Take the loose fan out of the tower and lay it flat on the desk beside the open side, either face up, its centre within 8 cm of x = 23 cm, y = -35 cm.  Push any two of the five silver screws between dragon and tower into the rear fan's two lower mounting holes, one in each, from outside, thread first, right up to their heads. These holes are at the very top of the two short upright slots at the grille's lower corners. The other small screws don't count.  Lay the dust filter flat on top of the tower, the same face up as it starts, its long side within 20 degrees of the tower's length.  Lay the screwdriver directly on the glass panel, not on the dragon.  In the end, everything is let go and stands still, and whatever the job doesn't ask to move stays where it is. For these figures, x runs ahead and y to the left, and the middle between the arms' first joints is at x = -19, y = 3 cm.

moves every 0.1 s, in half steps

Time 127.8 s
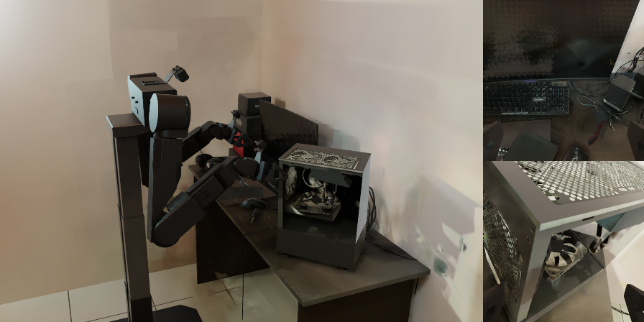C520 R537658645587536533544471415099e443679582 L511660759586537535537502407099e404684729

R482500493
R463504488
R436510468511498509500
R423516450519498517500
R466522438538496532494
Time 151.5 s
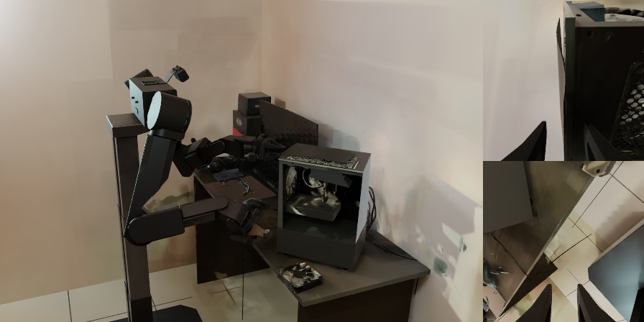C520 R513710622532582549456558432021e426674577 L543644671595500469500600501029e448671738

hold
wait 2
L486500507
L471500514
L442498531498502500500
L422494545498502502500
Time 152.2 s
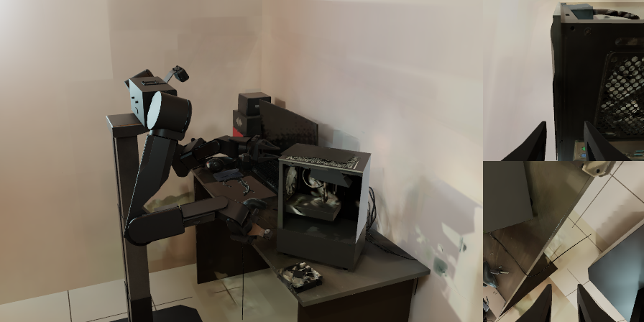C520 R513710622532582549456558432021e426674577 L536647674595503468497600500029e443672742

L434522574499506524500
L455548593499510544500
L483556617505504550500
L493564615503508556500
L505562616503508554500
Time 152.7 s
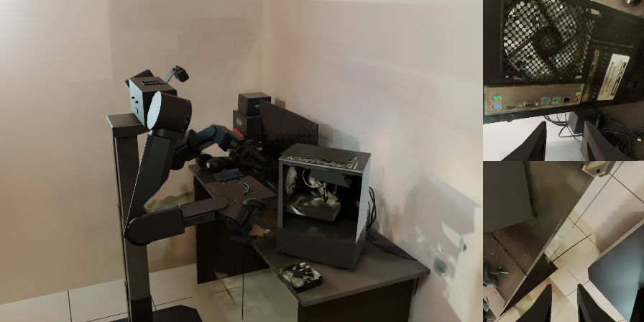C520 R513710622532582549456558432021e426674577 L524666694576547455449586503029e432668758

L513570627505504558500
L509580626504504562505
L511582624504504562505
L509584626506504564500e557398577
L505588622506506566500e574374574
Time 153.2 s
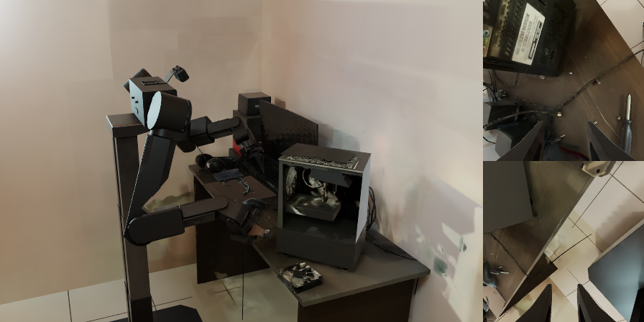C520 R513710622532582549456558432021e426674577 L521687718533579448411545512033e442651772

L500600632512508567500
L497604624510506568500
L495606592511504551500
L500604562512500535500
L495600512505500520500
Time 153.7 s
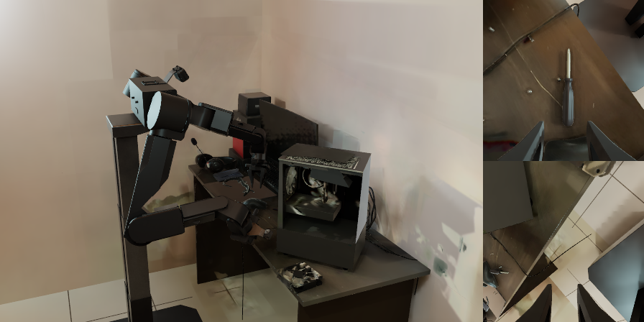C520 R513710622532582549456558432021e426674577 L519712738492586450402502519033e463630773

L498596496506500508500
L495568490
L490554495
L498524498
L504506500
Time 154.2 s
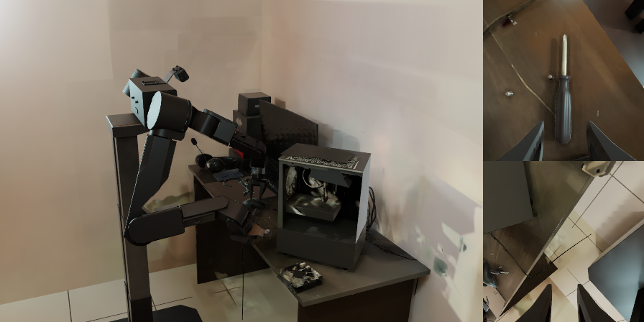C520 R513710622532582549456558432021e426674577 L518725737490586451402500519033e468635765

L506498498
L506498498
L506498498
L506498498
L504496498
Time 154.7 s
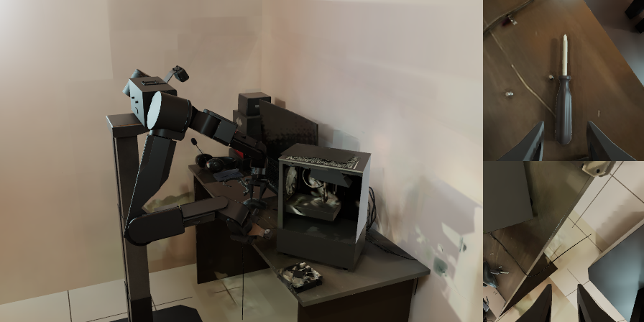C520 R513710622532582549456558432021e426674577 L518726737490586451402500519033e468635764

L504496500
L504496500
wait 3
L500512494
L499524490
L497544484
L489562483500502504500
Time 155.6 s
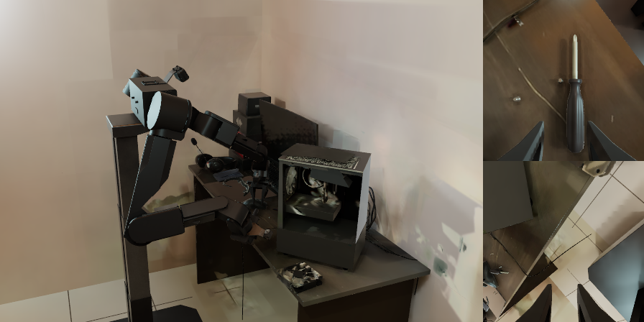C520 R513710622532582549456558432021e426674577 L520730734491587451402502521033e470637760

L481564491
L484552503
L491534513
L491526515
L490516507502498502494
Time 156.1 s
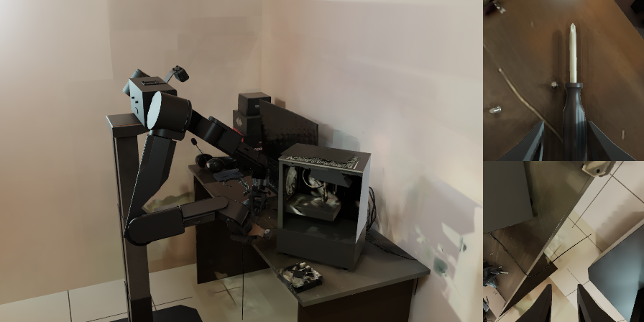C520 R513710622532582549456558432021e426674577 L519738733490587451402501521032e474640752

L490512503502498502494
L490508499498498502488
L492506498498498502488
L492506500500500500488
L492506500500500500488
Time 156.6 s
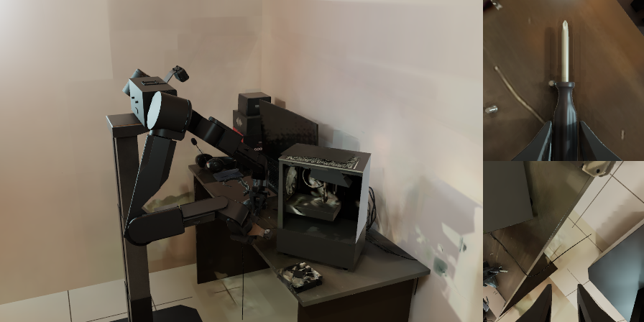C520 R513710622532582549456558432021e426674577 L519738734490587452402500521021e474641751

L492506498498500502494
L492506500498498502494
L494506504500498502494
L494506504502500500504
L494504502
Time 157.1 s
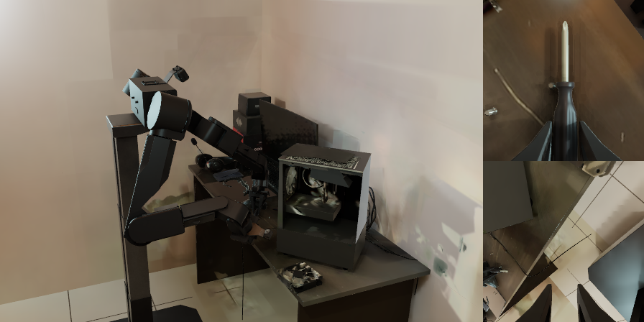C520 R513710622532582549456558432021e426674577 L519738733490587451402500521021e474641752

L494504500
L494504502
L494504502
L494504500
L494504500
L494504502
L494504502
L494504500
L494504500
L494504502
L496490502
L496476502
L502440502
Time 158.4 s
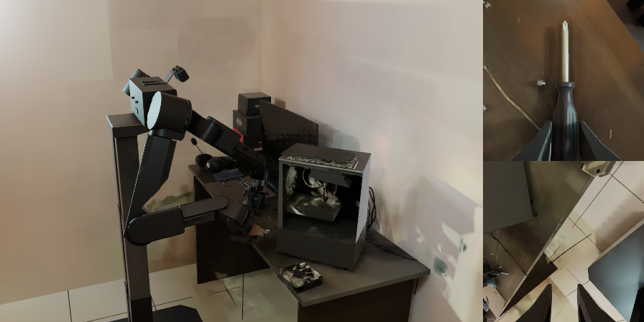C520 R513710622532582549456558432021e426674577 L516738735488588453402497520021e471640756

L516406497
L517392513493500490500
L516390537495498488500
L489424581497492490500
L470456604499486490500
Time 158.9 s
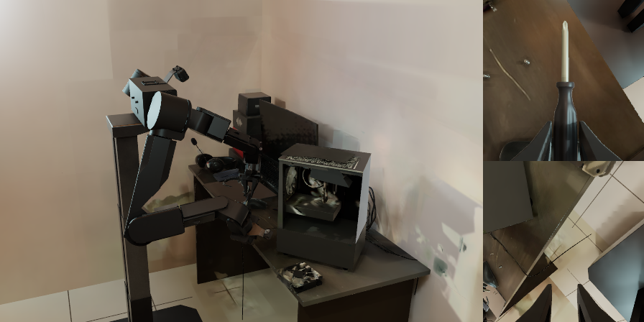C520 R513710622532582549456558432021e426674577 L509722746491587452401498514021e458634774

L454474613500484494500
L448482607498486496500
L446488601500486498500
L446486605500486498500
L444486609500486496500
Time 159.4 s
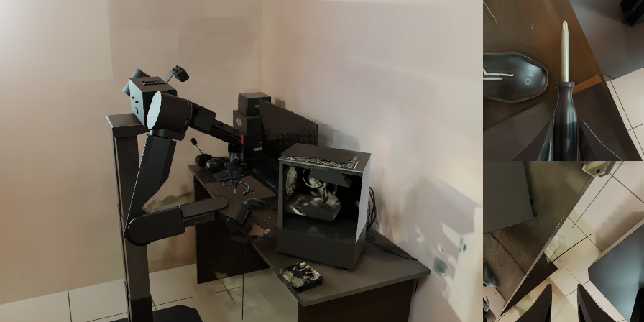C520 R513710622532582549456558432021e426674577 L494720773500586449400500500021e442629787

L445490617504482498500
L443504615504482500500
L446516611502484500500
L468544572502488502500
L488566541504492502500
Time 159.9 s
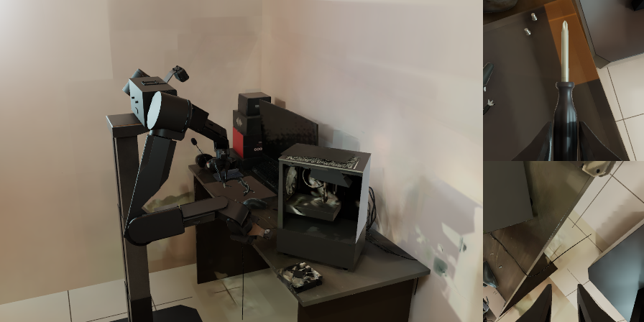C520 R513710622532582549456558432021e426674577 L480726798507587451401501488021e436628789

L510566501
L519558489
L516530503
L507514514504494502500
L507502516
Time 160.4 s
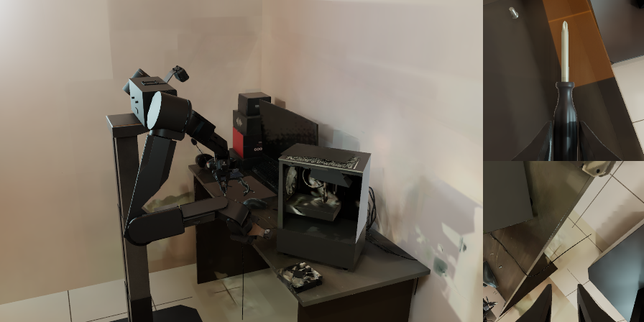C520 R513710622532582549456558432021e426674577 L481738796507586450401501487021e446638780

L509500510
L514500497502502500516
L514498497502502500516
L516496493500502498511
L518492497
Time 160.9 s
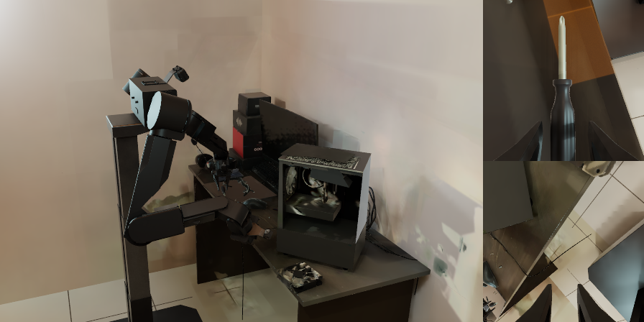C520 R513710622532582549456558432021e426674577 L480739797506587452401500487036e448639779

L518492495
L518492495
L516494495
L514496495
L512494497
L508494502
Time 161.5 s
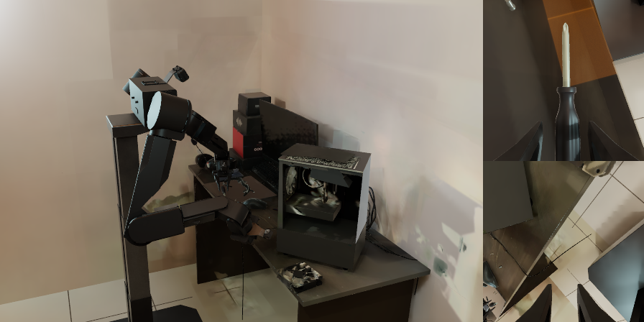C520 R513710622532582549456558432021e426674577 L481739796507587451401500488036e448639779

L504494504
L500496506
L498498504
L498498506
L498498504
L498500506
L498500504
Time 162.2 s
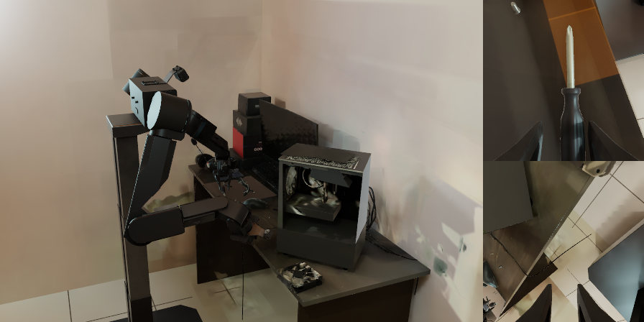C520 R513710622532582549456558432021e426674577 L482738796507587451401501488036e448638779

hold
hold
hold
R497500522498492494500 L500486500
R494502542495484488500 L500472502
R481508593493466482500 L508436496494502496500
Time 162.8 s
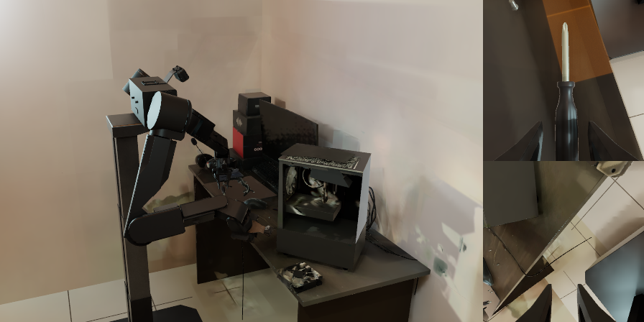C520 R513710627534581548465558426021e427675578 L480735798506588452401499486036e444636783

R473512624491452475500 L512414491494500494500
R466512644493446474500 L535418452475486481500
R470516640488448473500 L549432415458472474500
R480514645490446471500 L550460395452468475492
R482516645490444473500 L535482386446466475492
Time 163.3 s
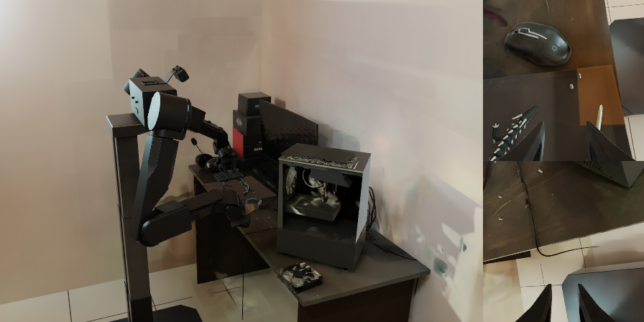C520 R507712660532577555519551416021e436678583 L492716784535567434408509461030e429631790

R494518639486444471500 L530488396449462477492
R502520640486444471500e592524561 L530484402449462477500
R518520639486444469500e604518570 L538488396448464475493
R526522637486444469500 L542500389450464475495
R537524628484444467500 L535538404465478484500
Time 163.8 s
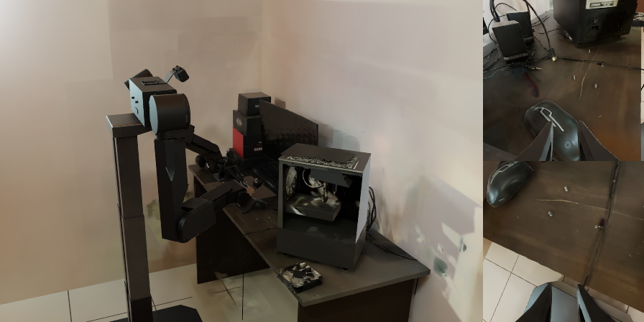C520 R511714696526575561571528436021e461681598 L503713762570525433430503429019e418647784

R545526624482446467500 L520570431482494495500
R543532624482446467500 L516566473494494502500
R543534624482448469500 L510552495500496504500
R535564590485468481500 L502524506
R528588561490488493500 L500514506
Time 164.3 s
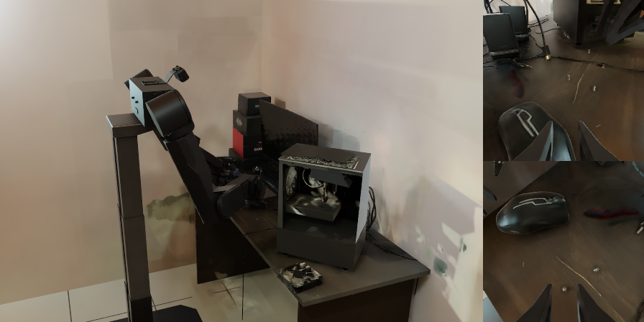C520 R521719726522573565595501468021e487675620 L506724756572521434432500427019e425655776

R507598516488498501500 L498506496
R498590492488500503500 L500504492
R501554488494500500500 L498504492
R504530492 L498504494
R502508500 L500504494
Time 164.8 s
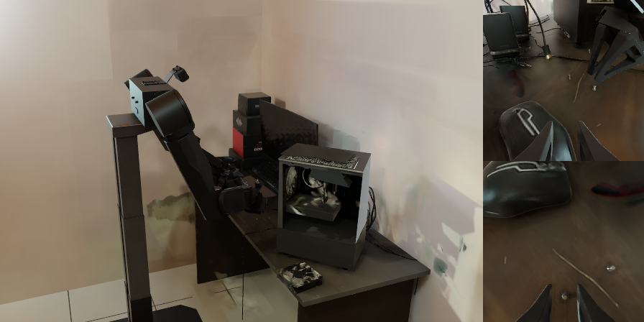C520 R521734727521576562595501468021e487675626 L506724756572521434432500427019e425655776

L500504494
hold
hold
hold
hold
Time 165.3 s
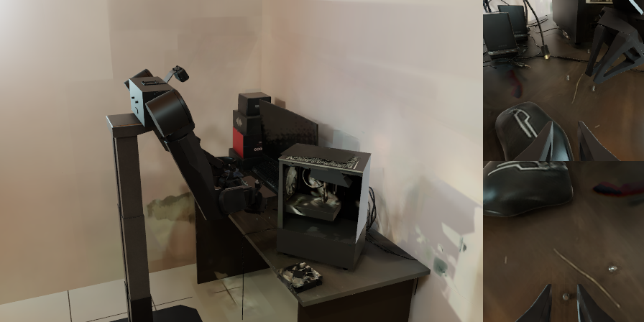C520 R521734727520576562595500468021e488674626 L506724755572521433432500427019e426655776

hold
hold
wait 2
R500504498
R500506494
R499514490
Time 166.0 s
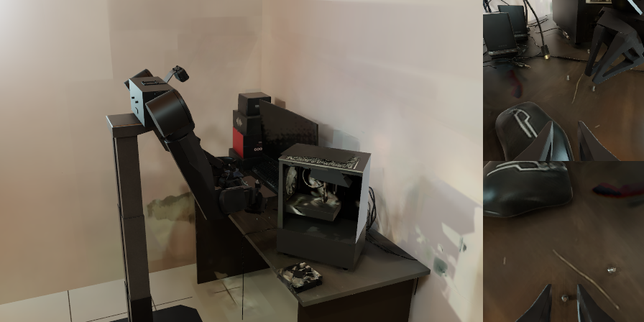C520 R521734727521576562595500469021e488674626 L506724755572521433432500427019e426655776

R497522486
R497528488
R498530492
R498522496
R498510500
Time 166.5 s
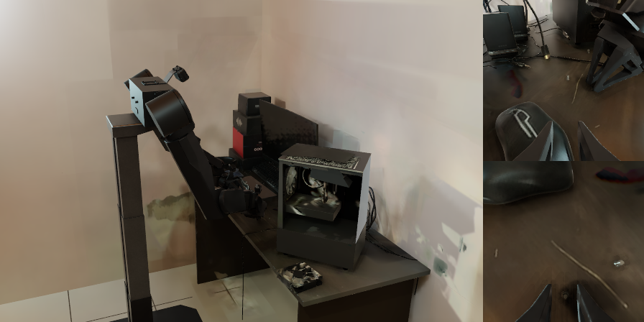C520 R521739726520576562595500468021e488674627 L506724755572521433432500427019e426655776

hold
hold
hold
hold
R500500498500500500480
R500500500500500500480
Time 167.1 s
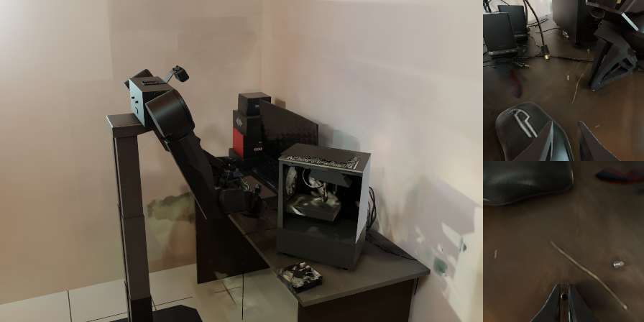C520 R521739726521576562595500468005e488674627 L506724755572521433432500427019e426655776

R500500500500500500494
hold
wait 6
R500488498
R500476496
R494444496513504517498
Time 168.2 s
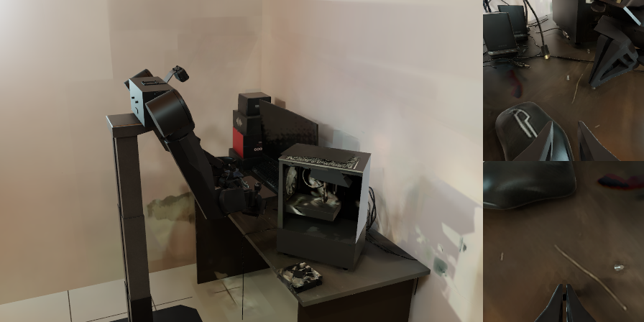C520 R519735727518576562595503470003e487675626 L506724755572521433432500427019e425655776

R489424491524510533498
R491412484537520552498 L491484486496500492500
R471418484546524571498 L480468473491500484500
R469422484548524573498 L457438442478500469500
R469422484548524575498 L441418423470500458500
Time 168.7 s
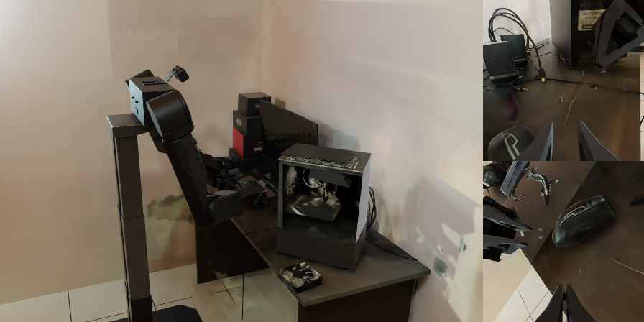C520 R513713726491551586571564469003e479679619 L502716749575503433433504426019e417657776

R471420486548526573498 L445410407469504456500
R466416496550526573498 L458408404472504458500
R470438498537518556498 L500426424482502473500
R482460493524512537498 L528456438491502490500
R497478490513508519498 L536470458494500494500
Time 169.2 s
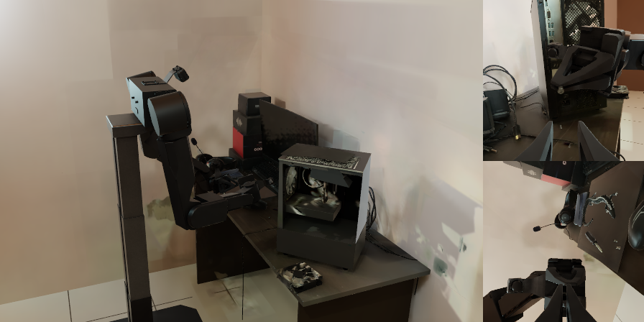C520 R507697726487515598528595489003e464684619 L498703731571478434433508426019e406661772

R499496490504506506498e499500484 L530474470496500494500
R498502492e507498482 L523480489
R491508490 L518482497
R499504488 L514484497
R499504490 L510486497
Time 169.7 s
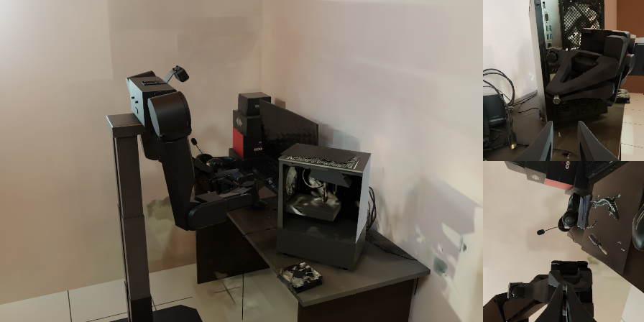C520 R507696726489513598526596490003e464684618 L500701728571477434433508426019e407663770

R502502492 L510486497
R502504492 L510486497
R500502496 L510486499
R498502498 L508490500
R498504498 L504494500
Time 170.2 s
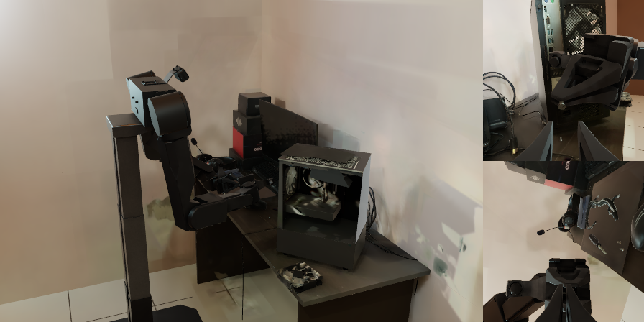C520 R507696725489513598525596490003e464683617 L501700728571475434434508426019e408663770

hold
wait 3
L502498500
L502496500
L506492496
L510488493
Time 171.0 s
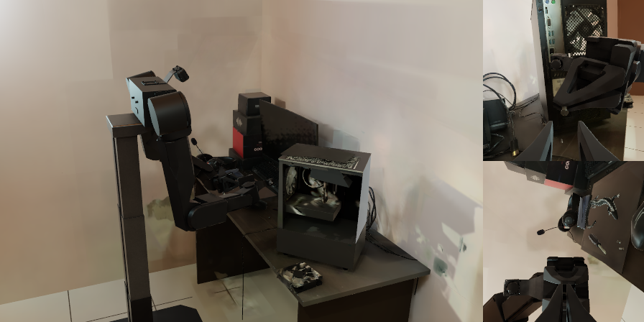C520 R507696725489513598525596490003e464684617 L502699727571476434434508425019e408663770

L514488491
L515490487
L511494489
L506496494
hold
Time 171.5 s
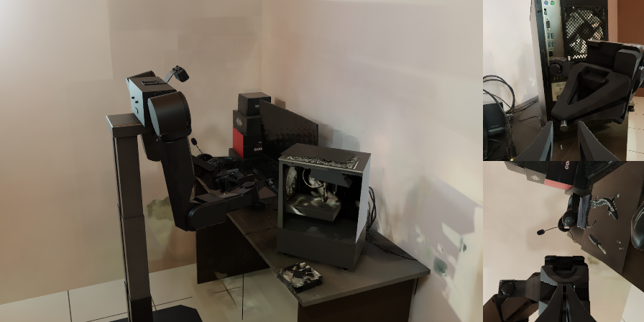C520 R507696725489513598525596490003e464684617 L504697725571475434434508425019e409664769

hold
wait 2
L502498502500500500481
L500500500500500500481
L500500500500500500494
hold
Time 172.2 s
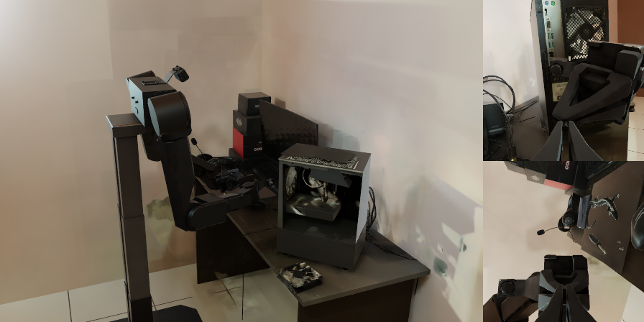C520 R507696725489513598525596490003e464684617 L505697725571475434434508425005e409664769

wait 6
R500500500500500500518
R500500500500500500518
R500500500500500500514
hold
hold
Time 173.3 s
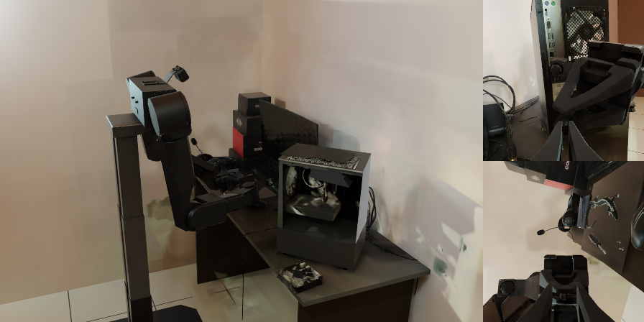C520 R507696725489513598525596490020e464684616 L505697725571475434434508425005e409664769

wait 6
R503498480
R506496460
R497516420495504486500 L509494485498498500496
R492534392495508474500 L518486473498494500496
R477556377490508471500 L538468436496490500496
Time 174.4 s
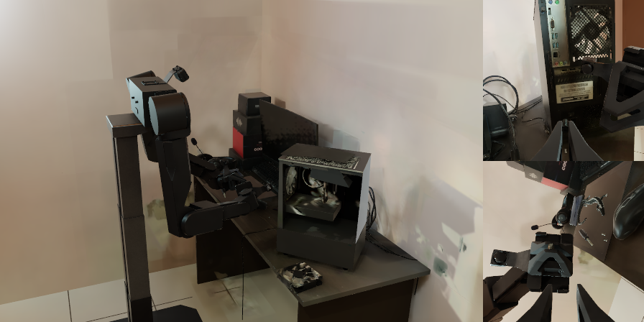C520 R505701709493516598536593487020e459683603 L509695723574477437437508423005e410665767

R475562379488510469500 L551456409494486500496
R473556387490510467500 L550448387490486499496
R474554389492510464500 L548450387488486501496
R473558387492510466500 L550448395488484501496
R475564385488510471500 L552448399490484503496
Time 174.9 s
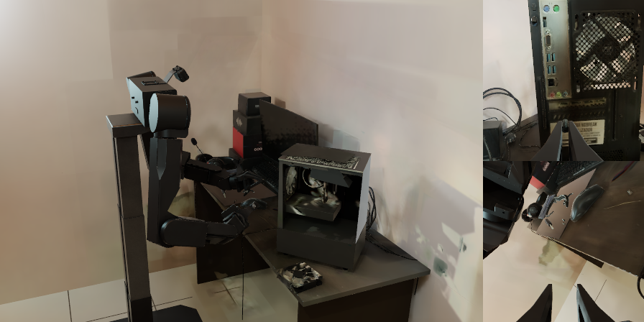C520 R498715681508522597563575478020e447678582 L526683699584475451450504413005e415676750

R483554411489508481500 L550458403492486502496
R488538439493506488500 L551466411494488500496
R499516476498502492500 L549490439496494502496
R502508492 L546510461
R504504496 L539524488
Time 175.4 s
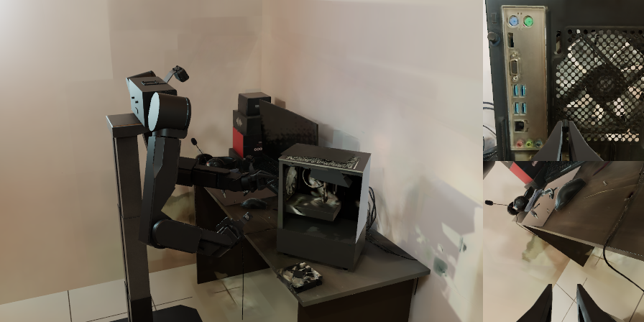C520 R496721671513524596568569473020e443675575 L539676684587473459457499410005e425680734

R504504496 L526526495
R504504496 L510522491
R504502498 L504516492
L500512494
L500512494
L500510494
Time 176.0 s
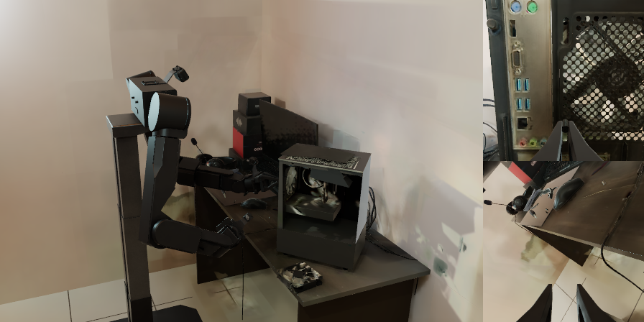C520 R496721670514525596568568473020e443675575 L541678684587474459457499410005e428680734

L500510494
L498508496
L498506496
L500504498
hold
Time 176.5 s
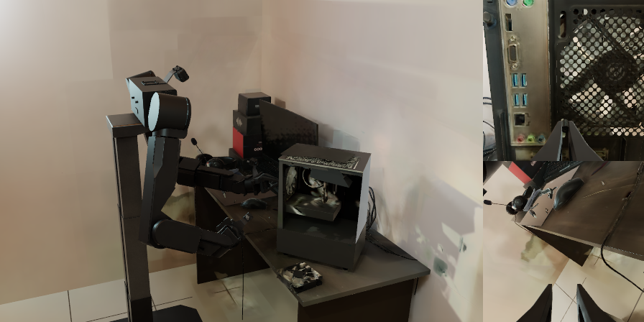C520 R496721670514525596568568473020e443675575 L541679683587475458457500410005e429680734

hold
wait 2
Le513490525
Le527478549
L496502502e536468564
L499502512e538464564
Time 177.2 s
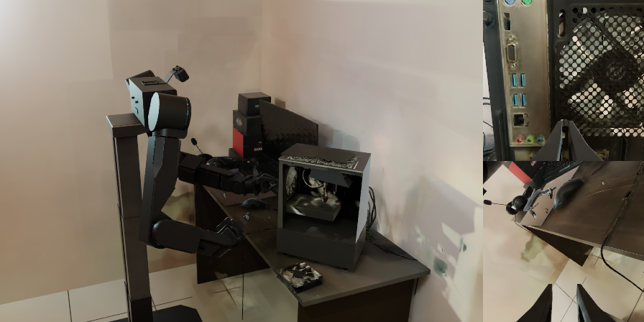C520 R496721670514525596568568473020e443675575 L541679683588475459457500410005e433676741

Le545460557
L498498494e553454557
L496502502e557448557
L496508508e559444555
L496512508e559444547
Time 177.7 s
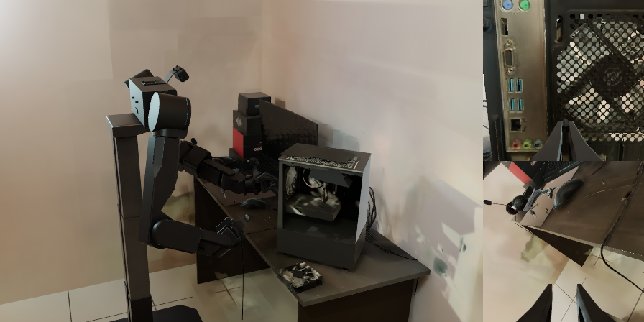C520 R496721670514525596568568473020e443675575 L541678682587474458456500410005e443668750

L498510506
L498508506
L499510512
L501506510
L502500508
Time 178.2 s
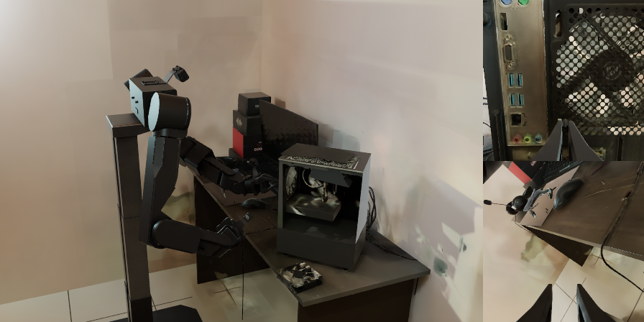C520 R496721670514525596568568473020e443675575 L541679682587475458457500410005e447665753

L502500504
hold
hold
hold
hold
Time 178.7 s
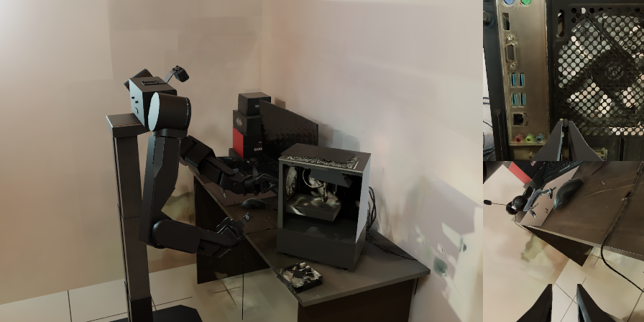C520 R496721670514525596568568473020e443675575 L541679683587475458457500410005e448664753

hold
L502502500
L504502500
L510504497
L512506495500502500496
L516510493
L518510491
